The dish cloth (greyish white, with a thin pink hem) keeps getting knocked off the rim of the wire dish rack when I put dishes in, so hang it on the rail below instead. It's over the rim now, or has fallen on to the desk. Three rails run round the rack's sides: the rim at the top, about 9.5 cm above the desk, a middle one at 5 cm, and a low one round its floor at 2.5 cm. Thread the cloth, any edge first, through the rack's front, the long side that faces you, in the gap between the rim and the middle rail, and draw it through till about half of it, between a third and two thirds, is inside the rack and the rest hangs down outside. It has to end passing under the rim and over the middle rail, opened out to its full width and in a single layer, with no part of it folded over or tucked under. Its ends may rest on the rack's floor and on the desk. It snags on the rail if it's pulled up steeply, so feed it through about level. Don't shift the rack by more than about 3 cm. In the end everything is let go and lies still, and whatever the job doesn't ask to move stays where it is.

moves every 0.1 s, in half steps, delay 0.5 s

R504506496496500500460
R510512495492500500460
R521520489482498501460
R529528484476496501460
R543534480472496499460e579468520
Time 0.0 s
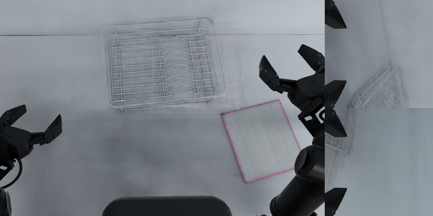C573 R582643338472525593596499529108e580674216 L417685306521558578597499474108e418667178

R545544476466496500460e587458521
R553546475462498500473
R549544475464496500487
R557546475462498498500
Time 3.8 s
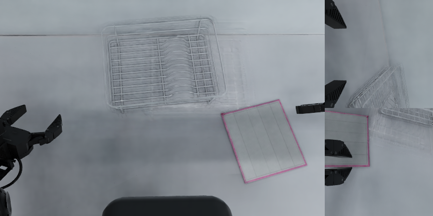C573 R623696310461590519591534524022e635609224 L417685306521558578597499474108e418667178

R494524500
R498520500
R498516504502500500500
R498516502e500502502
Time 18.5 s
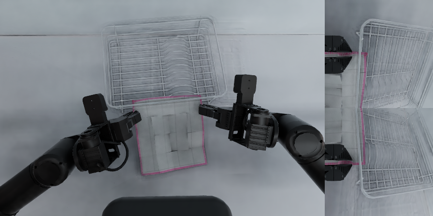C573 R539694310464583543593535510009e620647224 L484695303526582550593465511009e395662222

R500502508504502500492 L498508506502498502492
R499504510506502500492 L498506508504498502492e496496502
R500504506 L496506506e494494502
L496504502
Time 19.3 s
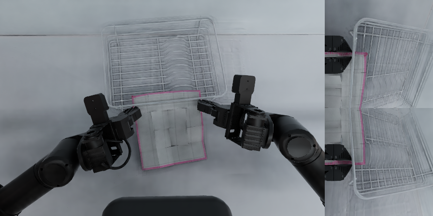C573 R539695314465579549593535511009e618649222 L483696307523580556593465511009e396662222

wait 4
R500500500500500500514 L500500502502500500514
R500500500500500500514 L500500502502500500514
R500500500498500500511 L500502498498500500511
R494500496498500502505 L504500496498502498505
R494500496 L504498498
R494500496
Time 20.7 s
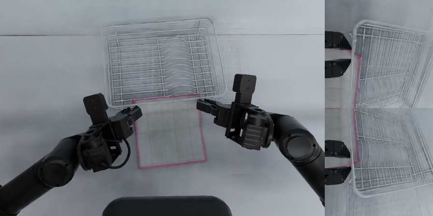C573 R540696314466580550593534509021e618649222 L483697308523580556593465511022e395662222

R517470483486494497500 L491468481486504499500
R521458485480492495500 L491454481480508497500
R520448509476492495500 L490442507478510497500
R511450523472490495500 L489444523474510499500
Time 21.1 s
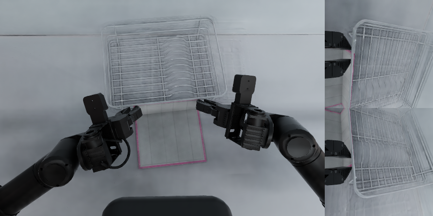C573 R539695313464580549593536510021e619648223 L483696307523580556593465511022e395661223

R506458546472490495500 L485454551476508499500e489446594
R501470556476490495500 L487466559478508497500e489440590
R498482544486494497500 L486484545486504501500
R496496534490496499500e485470551 L492500534490502501500
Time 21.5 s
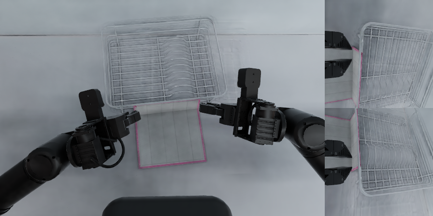C573 R541688309463587534593536510021e620643232 L482690301528587540593465511022e393657229

R499510528488496499500e488468545 L499512524488504499500e498468534
R503512526488496497500 L495514526490504499500e492460534
R499508522492498498500 L491510524492502502500
R497506516494498498500 L497508516492502500500
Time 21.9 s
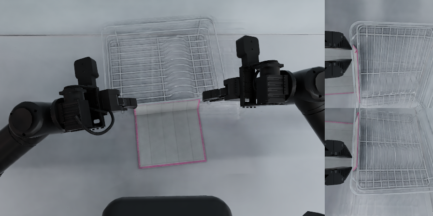C573 R542682317464592516593534510021e616637250 L480683310531592524593466511022e391649243

R499508510e497478518 L499508512e495474518
R500512508496500500500e501476516 L499512510496500500500e489468515
R507514510496500498500 L495512510
R503512510496500498500 L497512510496502502500
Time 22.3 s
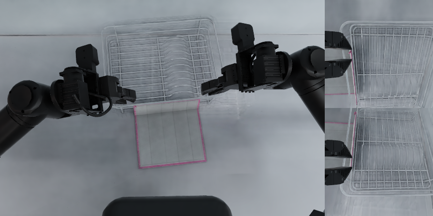C573 R541684322465593508593535510021e613633258 L480685314532593516593466511022e391644249

R500508506 L500508506
R500504502 L500502504e494484506
Re502490504 Le492484504
Re502490504 L496500502
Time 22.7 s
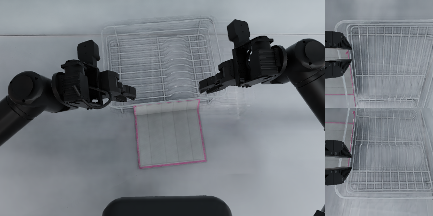C573 R541686323465593505593535510021e611631261 L480687316533594513593466512022e391640252

R506502502
hold
hold
hold
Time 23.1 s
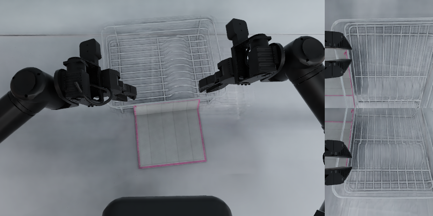C573 R540687324465593504593535510021e610631262 L480688317533594511593466511022e391639254

R502492494502500500500 L500490494504498500500
R505482488506502500500 L501478488506498500500
R508478464512504503500 L500476464512496501500
R511478445518506503500 L499476446518494501500e456478454
R518500431518506501500 L504498428518496501500e457482446
R516520429516504501500 L504518428516496503500
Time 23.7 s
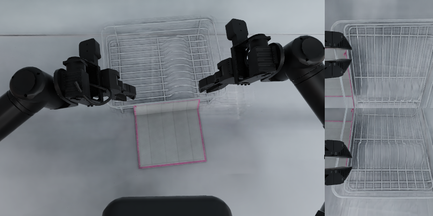C573 R541687324466594504594534510021e613630260 L479688317532594512593466511022e390638253

R513526441510502501500 L505524436510498501500
R510526454506502500500 L505526452506500500500
R508528466506502500500 L500530464504498500500
R508528470504500500500 L500530468504498500500
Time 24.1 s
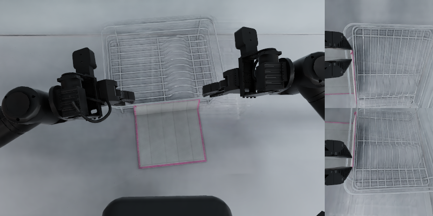C573 R543683316464592517593535509021e621626250 L479683309531592526593466512022e384636246

R505524474504500500500 L499526474
R505518480 L501522478502500500500
R503512482 L499514486
R501510488502502500500 L499512486
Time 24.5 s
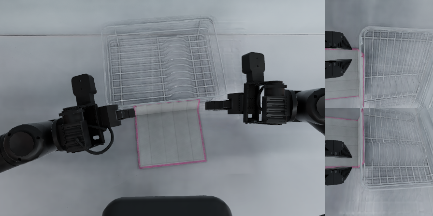C573 R545688307464590525593535509021e629621238 L479688300529590533593465511022e380635239

R501512490 L499512490502498500500
R501514484 L499514488
R501514486502500502500 L501516484
R501512488 L501512488
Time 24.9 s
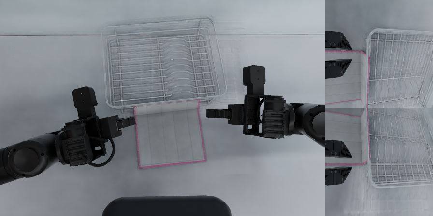C573 R547692304464590527593534510021e631617234 L479692296529589535593466511022e379636235

R501508488 L500508492
R498502494 L500504496
hold
hold
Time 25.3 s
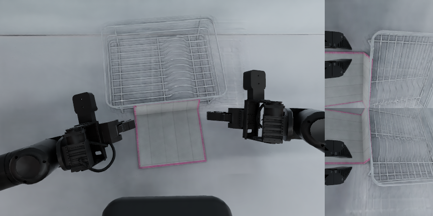C573 R547693303464588530593535509021e632615232 L479694294529589536593465511022e378636233

hold
hold
hold
hold
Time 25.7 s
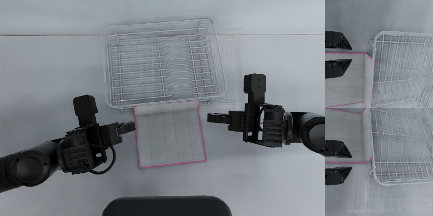C573 R547694301464589529593535510021e632615231 L479695293529589536593465511022e379637233

R496508502 L502508504
R494516504 L506516506
R487534509 L509534511
R485546513 L513546515
R488532505 L508534508
R490528505 L508528508
R491530510 L509528511
R490530507 L508532508
R492522506 L506524506
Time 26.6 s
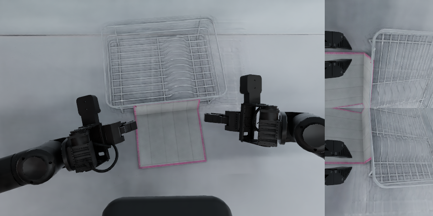C573 R545700303464588530593535510021e631619233 L481700296529589537593465511022e380640234

R494518506 L504518504
R496516506 L504516504
R498514506 L504516504
R496512506 L506514506
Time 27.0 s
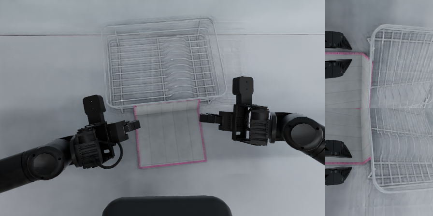C573 R543705304463588529593535510021e629625234 L482706298529589536593465511022e383643235

R496510506 L504512504
R496510506 L502512504
R498510506 L502510504
R498506504 L502508502
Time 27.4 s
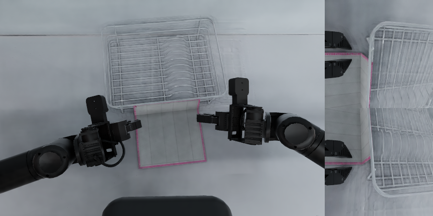C573 R541709305464589529593535510021e627629235 L483709299529589536593465511022e384645235

R500504502 L502504500e504510494
R502504500
R502504500 L498504500
R502504498 L498504500
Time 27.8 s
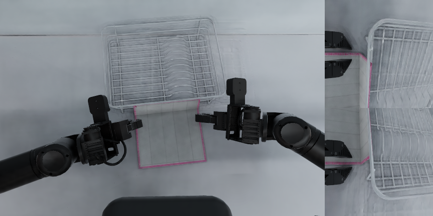C573 R540710306464588529593535510021e626630235 L484711300529589536593465511022e385646235

R502504498 L498504500
R502504500 L498504500
R502504500 L498504500
R502504498 L498504500
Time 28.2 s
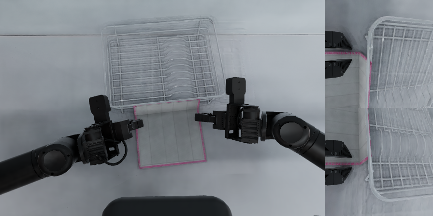C573 R540710306463588530593535510021e626631236 L484711300529588537593465511022e386647235

R502504498 L498504500
R502504498 L496504500
R502504498 L496504500
R502504498 L498502500
R502504498500500498478 L498502500502500502479
R502504498500500498478 L498504500502500502479
R500502498498500500486 L500502498500500500486
R502500498498500500492 L498500500500500500493
R502500500500500500492 L498500500500500500493
R502500500500500500492 L498500500500500500493
hold
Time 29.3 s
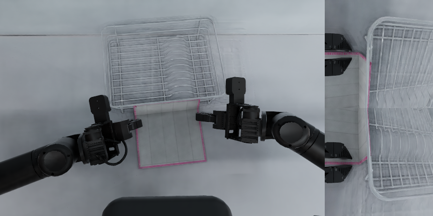C573 R540711306464588530593535510009e626631236 L484711300529588537593465511009e386647235

hold
hold
hold
R502494500 L500494500
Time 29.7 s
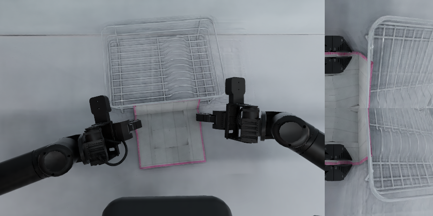C573 R540711306463588529593535510009e626631236 L484711300529588537593465511009e386647235

R502488500 L500488500
R502474502 L498474502
R502462506 L498460506
R503454514506502498492 L499452512506498500493
R503456514508502498492 L499454514508498500493
R501462518508502500492 L499462516508498500493
R501470524508502500492 L497468522508496500493
R501480522508502500492 L497478522506496500493
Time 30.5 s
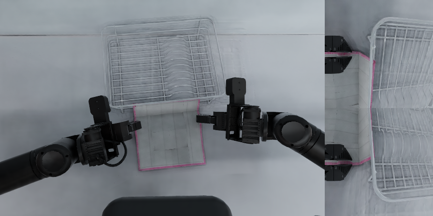C573 R540707305463589528593536509009e627629236 L484708298529589535593465511009e385646235

R503486520506502500492 L499486518
R503492514 L499492514
R503494510 L499494510
R503494510 L498494508
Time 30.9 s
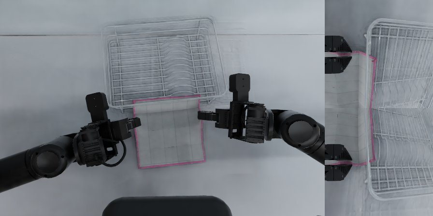C573 R540701306463588531593535510009e628627235 L484701300528588539593465511009e385645236

R503494510 L498494508
R501494510 L500494508
R502496508 L500496508
R502496506 L498498506
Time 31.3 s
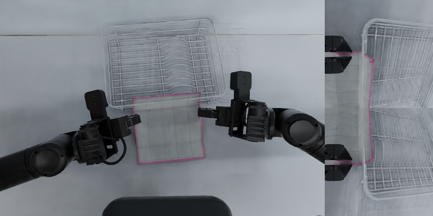C573 R540700308463587533593536510009e628627236 L484700302528587540593465511009e385645236

R502498504 L498498504
hold
hold
hold
hold
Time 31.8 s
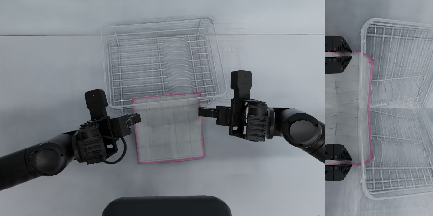C573 R540699308463587533593535510009e628627236 L484700302528587540593465511009e385645237

R502496502 L500498500
R502494502 L500494500
R502488500 L500488500
R504484500 L500484500
R504484502 L500482502
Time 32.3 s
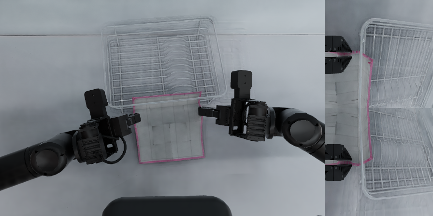C573 R540699309463587533593536510009e628626236 L484699302528587541593465511009e385645237

R502486504 L500484504
R502490502 L500490504
R502494502 L500494502
hold
